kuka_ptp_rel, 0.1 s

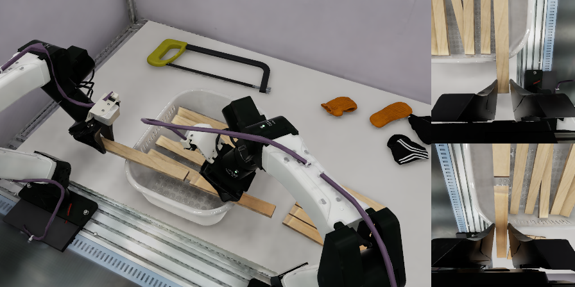R joints 51 70 60 -56 -17 -37, 137 -90 156, 0 49 -87, 100 2 1, 28. L joints 1 57 49 -82 42 92, 133 221 149, 2 -67 -74, -100 -1 -1, 28. Camera -300 -279 904, 56 28 -78, 44 -90 0

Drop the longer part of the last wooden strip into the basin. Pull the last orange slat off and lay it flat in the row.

R: PTP_REL {A1 -0.47, A2 -0.11, A3 1.23, A4 -1.37, A5 -0.20, A6 -0.49}
R: GRIP(14.5)
L: PTP_REL {A1 0.12, A2 0.14, A3 1.03, A4 -1.01, A5 0.00, A6 0.18}
L: GRIP(14.8)
